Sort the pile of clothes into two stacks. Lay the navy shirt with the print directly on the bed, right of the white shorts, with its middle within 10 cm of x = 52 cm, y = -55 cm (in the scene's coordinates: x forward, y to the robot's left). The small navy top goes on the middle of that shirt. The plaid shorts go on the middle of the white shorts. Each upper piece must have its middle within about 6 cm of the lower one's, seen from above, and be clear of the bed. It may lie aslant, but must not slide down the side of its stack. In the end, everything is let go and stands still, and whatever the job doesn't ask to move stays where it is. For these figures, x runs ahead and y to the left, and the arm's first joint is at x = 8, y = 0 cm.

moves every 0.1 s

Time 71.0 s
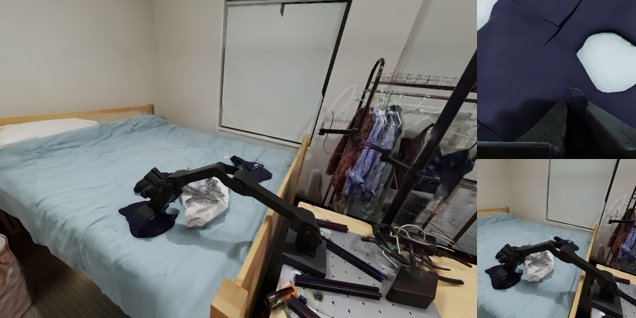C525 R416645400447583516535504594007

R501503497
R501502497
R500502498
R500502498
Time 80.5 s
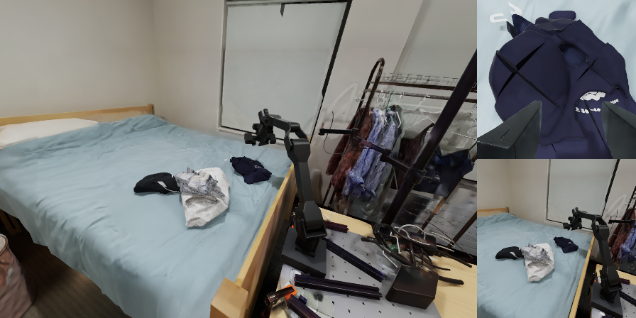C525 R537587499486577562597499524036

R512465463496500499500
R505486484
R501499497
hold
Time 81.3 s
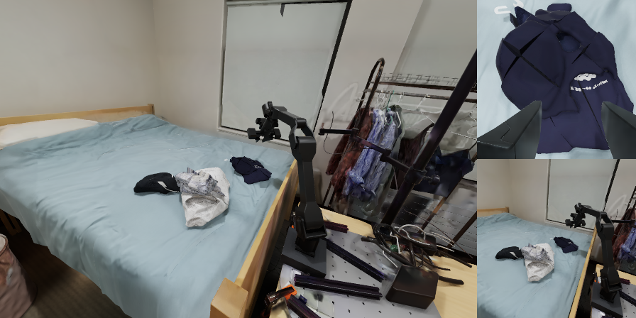C525 R539581493487578561597498524036

hold
hold
hold
hold
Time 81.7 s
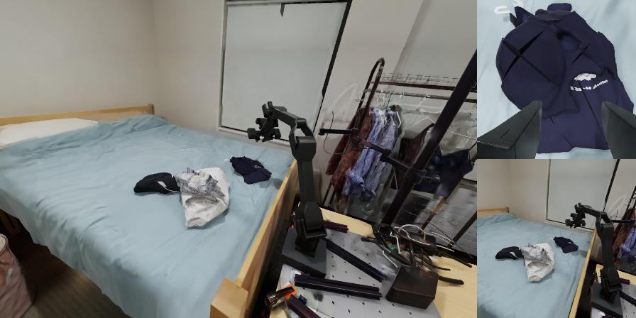C525 R539581493487578561597498524036

hold
hold
hold
hold
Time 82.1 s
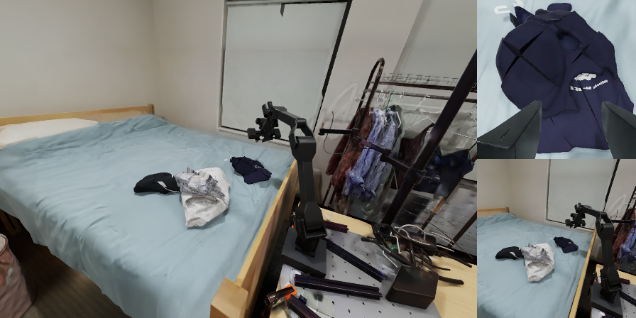C525 R539581493487578561597498524036

done
